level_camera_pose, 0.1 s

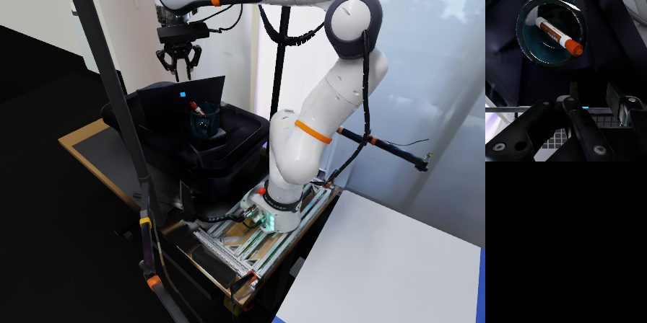R -191 432 854, 1 100 0, -94 1 -34, 35. Camera 878, 0 69 73, 100 0 0
R452608463501600500406501466035

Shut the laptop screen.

R452610464501600500406501465035
